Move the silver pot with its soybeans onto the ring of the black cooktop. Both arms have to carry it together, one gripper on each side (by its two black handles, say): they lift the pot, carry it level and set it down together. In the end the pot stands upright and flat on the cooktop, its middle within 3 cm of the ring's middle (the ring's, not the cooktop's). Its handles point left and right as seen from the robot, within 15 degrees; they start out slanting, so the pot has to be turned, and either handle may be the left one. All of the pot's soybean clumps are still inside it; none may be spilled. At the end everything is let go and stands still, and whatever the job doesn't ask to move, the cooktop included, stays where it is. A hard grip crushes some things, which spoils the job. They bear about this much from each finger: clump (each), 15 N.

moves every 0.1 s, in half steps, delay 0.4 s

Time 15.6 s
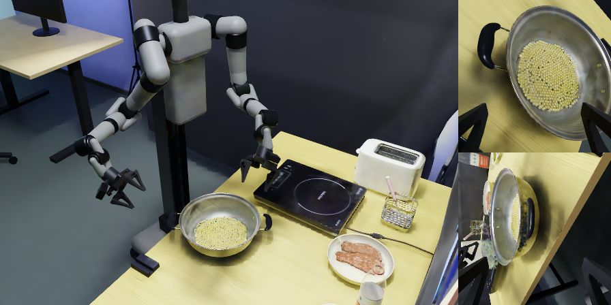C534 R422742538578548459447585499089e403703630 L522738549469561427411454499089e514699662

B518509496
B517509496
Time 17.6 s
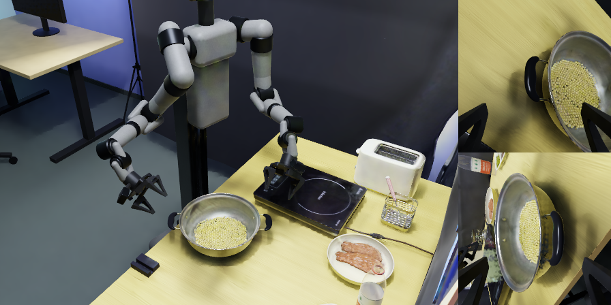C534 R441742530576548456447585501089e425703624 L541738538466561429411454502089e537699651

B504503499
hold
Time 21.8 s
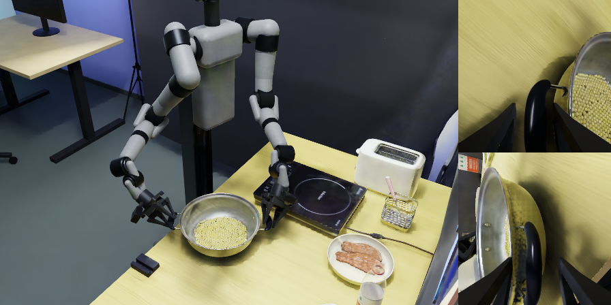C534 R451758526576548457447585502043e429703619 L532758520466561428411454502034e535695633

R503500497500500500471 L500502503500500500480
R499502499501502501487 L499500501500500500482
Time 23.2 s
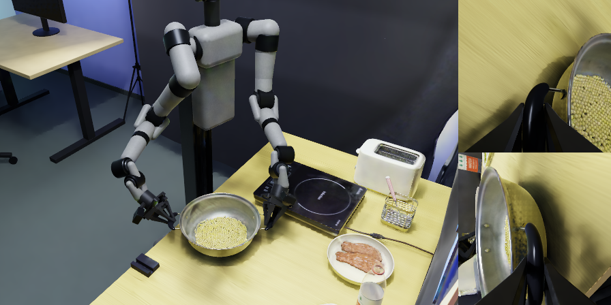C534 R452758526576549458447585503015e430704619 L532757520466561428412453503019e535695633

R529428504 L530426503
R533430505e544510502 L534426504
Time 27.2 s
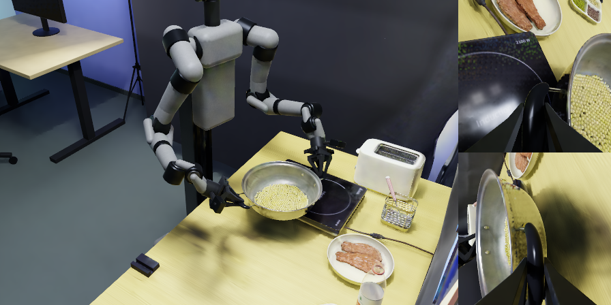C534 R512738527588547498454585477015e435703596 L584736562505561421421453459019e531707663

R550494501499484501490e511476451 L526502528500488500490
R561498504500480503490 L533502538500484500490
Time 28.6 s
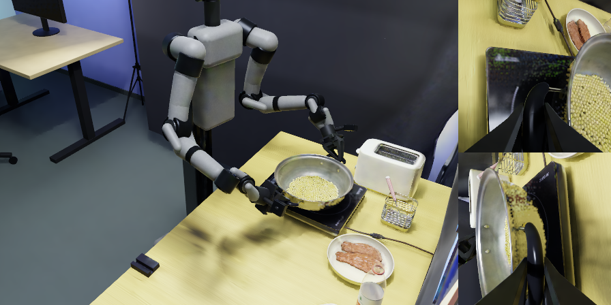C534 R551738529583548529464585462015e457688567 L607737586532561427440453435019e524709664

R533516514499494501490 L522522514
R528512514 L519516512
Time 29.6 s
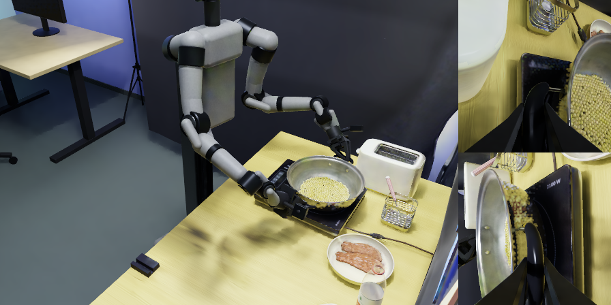C534 R564744531581548534467585460014e471680563 L616742592537561430446453431019e527708664

R502506513 L502506504
R502504513 L502506504
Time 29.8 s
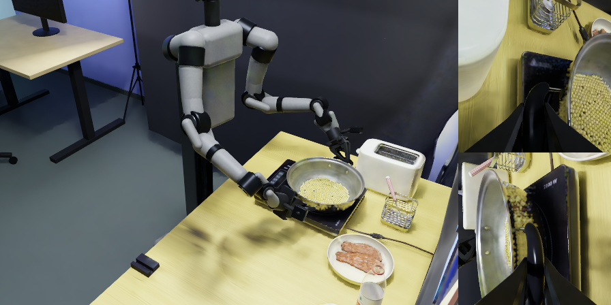C534 R564745530581547534467585459014e472680563 L616744592537561430446452431019e527708664

R502506513 L502506504
R499508513 L502506504
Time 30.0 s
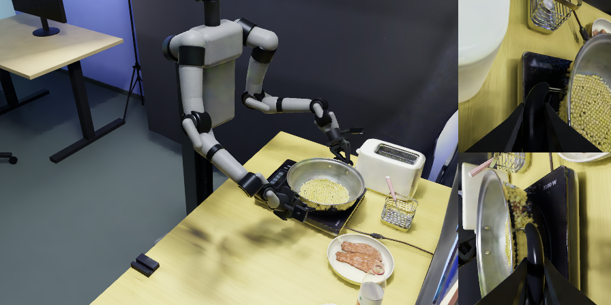C534 R565745530581547534467585459014e472680562 L616744592537561430446452431019e527708664

R501506511 L502506504
R499506510 L502506504
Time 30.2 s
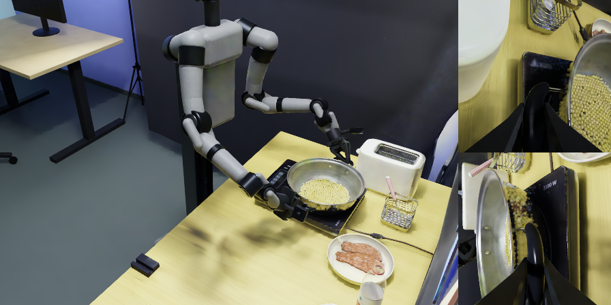C534 R565745530581547534467585459014e472680562 L616744592537561430446452431019e527708664

R500504508 L500504503
R499504507 L500504503
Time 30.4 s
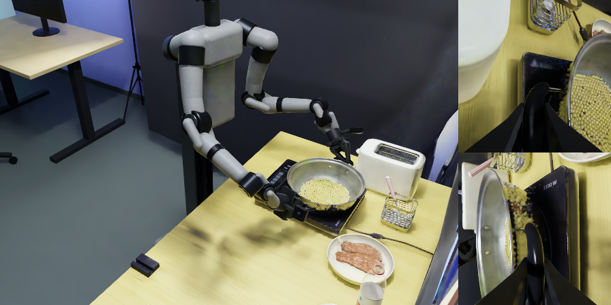C534 R565745530581548534467585459014e473680562 L617744592537560429446452431019e527708664

R499506507 L499504501
R499504504 L499504501
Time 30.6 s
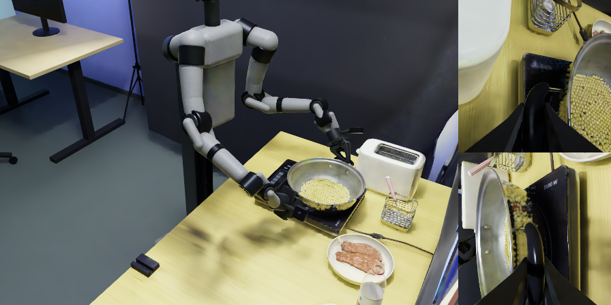C534 R565745531581548535468585458015e473680562 L617744592538560429445453431019e527708665

R499502504
R499502504
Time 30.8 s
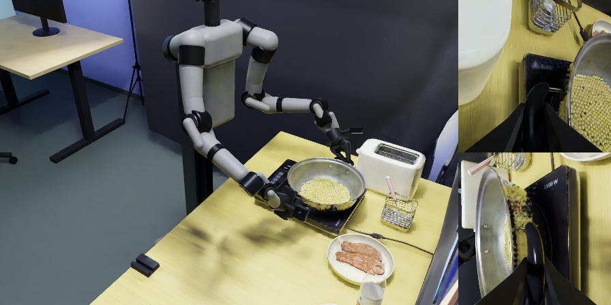C534 R565745531581548535468585458015e473679562 L617744592538560430445453431019e527708665

R499504504
R499502504
R499502504501500501530 L500502500500500500518
R497504503501500501530 L499500499500500500518
R499502499501502499525 L499500499500502500516
R498496487499504499506 L500496497
R498496487 L499496499
R498494487
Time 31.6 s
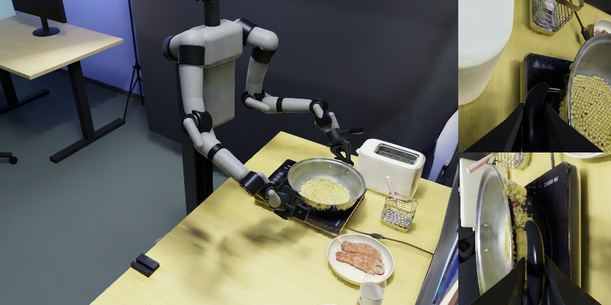C534 R565746532580548536467585458028e473680562 L617745592538560430445454430026e527708665

R500496492
R492492490 L496494504
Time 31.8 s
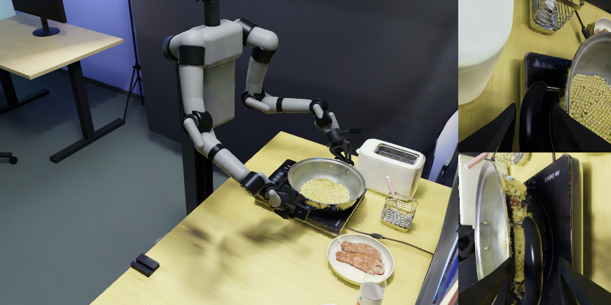C534 R565746533579549537467585459043e473680563 L617745592538561430445454430035e527708665

R484488488 L492488512
R469482483 L486476522
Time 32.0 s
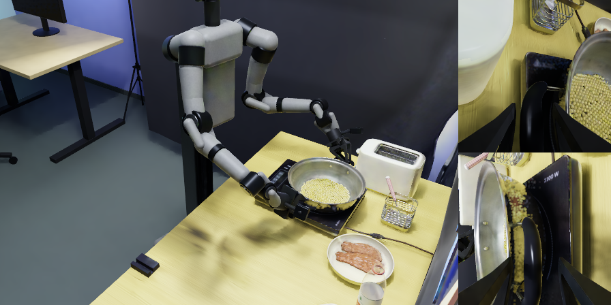C534 R565746533580549536467585458043e473680563 L617745593538561430445454430035e527708665

R460482485 L481474534
R449472482 L478462542
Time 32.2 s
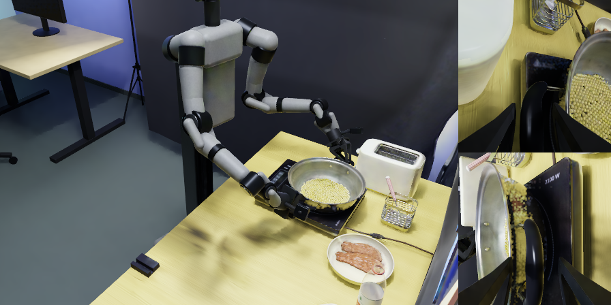C534 R565745532580548536467585459043e473680563 L617745592538561430445454431035e527708665

R445462480 L475452542
R444448479 L477438544
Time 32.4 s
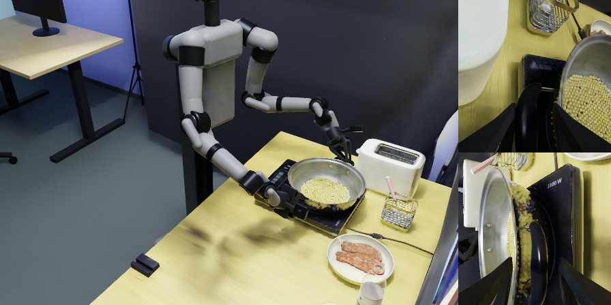C534 R564743531581548535468585458043e471680562 L616742593538560429444454431035e526708666

R445442480 L474428541
R465468491 L486456525
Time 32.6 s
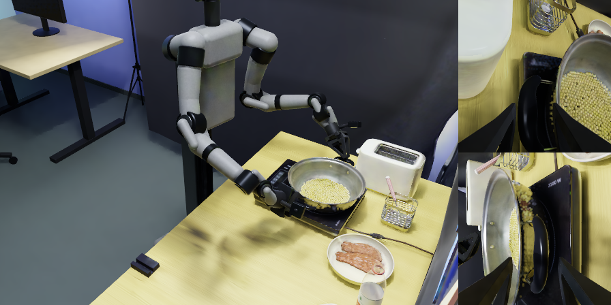C534 R561740529581547535468585458043e467681562 L615739597538560429444454431035e524709667

R484496499 L493490507
R495510506 L497508503
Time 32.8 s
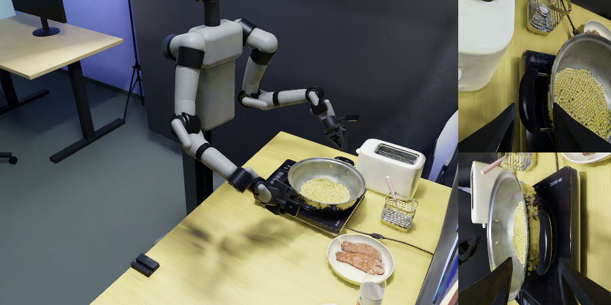C534 R556735527581547535468585458043e462681561 L612733601537560429444454431035e523709669

R496508507 L497506503
R499504507 L497506503
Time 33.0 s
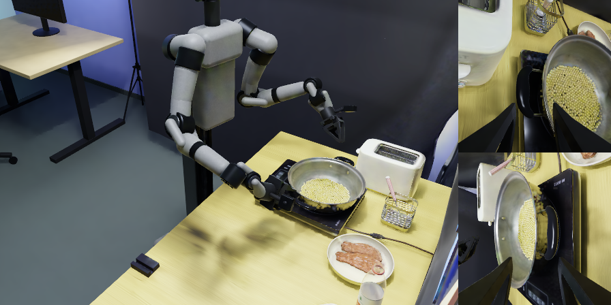C534 R551728525581548534468585458043e458681561 L610726605537560429443454432035e522709670

R499504507 L497506503
R499504504 L499504501
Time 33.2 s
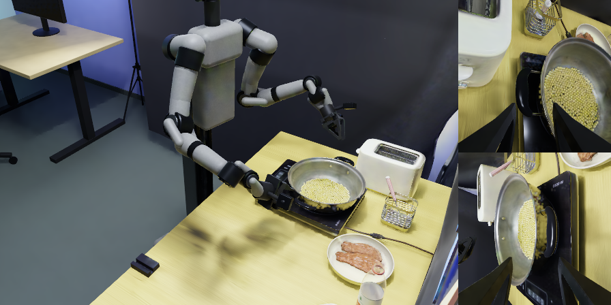C534 R550728524581548534468585458043e457681561 L610724605538559429443454432035e521709670

R499504504 L499504501
R500502503
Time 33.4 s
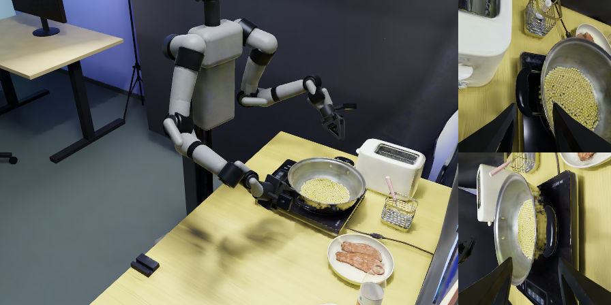C534 R550728524581548534467585458043e457681561 L610725605538560429443454431035e521709670

hold
hold
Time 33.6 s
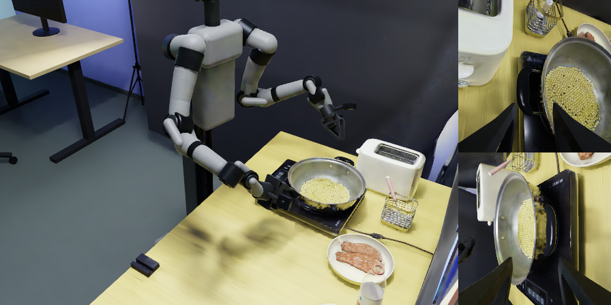C534 R550728524581548534467585458043e457681561 L610725605538560429444454431035e521709669

hold
hold
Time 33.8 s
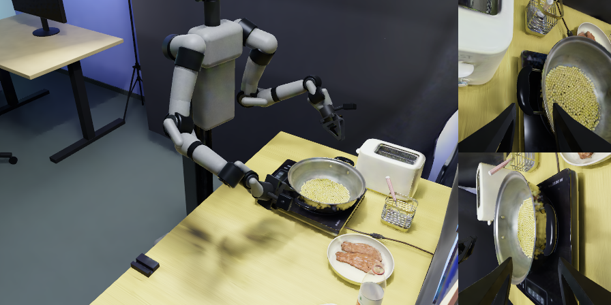C534 R550729525580548535467585458043e457681561 L610725605538560429444454431035e521709669

hold
hold
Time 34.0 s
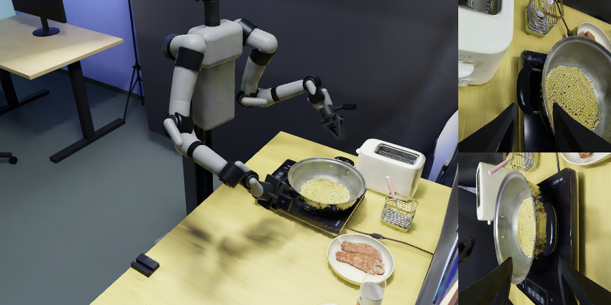C534 R550729525580548535467585458043e457681561 L610725605538560430444454431035e521709669

hold
hold
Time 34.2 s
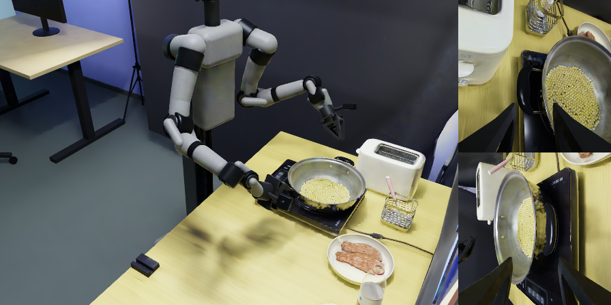C534 R550729525580548535467585458043e457681561 L610725605538560430444454431035e521709669

hold
hold
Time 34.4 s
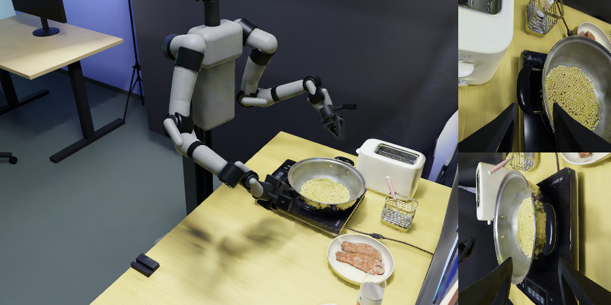C534 R550729525580548535467585458043e457681561 L610725605538560430444454431035e521709669

hold
hold
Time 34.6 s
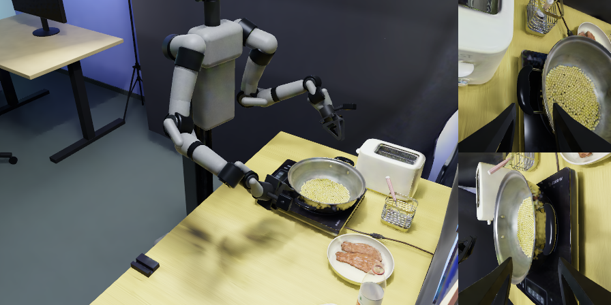C534 R550729525580548535467585458043e457681561 L610725605538560430444454431035e521709669

hold
hold
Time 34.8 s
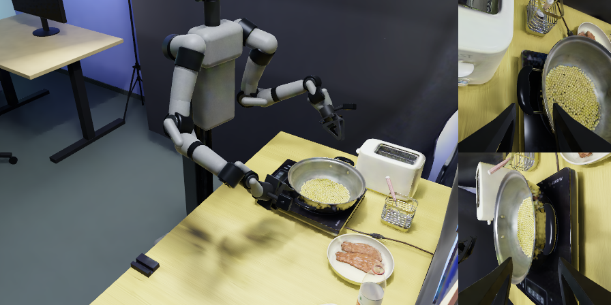C534 R550729525580548535467585458043e457681561 L610725605538560430444454431035e521709669

done
